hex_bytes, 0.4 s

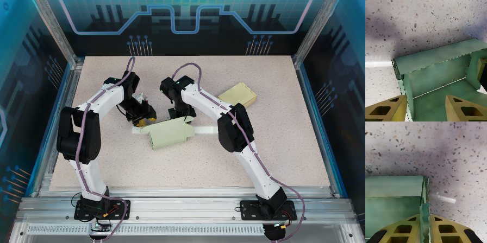R -3 910 515, 0 100 -4, 96 1 28, 6. L -140 865 502, 44 90 -4, 88 -42 22, 37. Camera 946, 0 86 50, 100 0 0

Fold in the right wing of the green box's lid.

800800800800800800FFF7EE8278168247FF820985
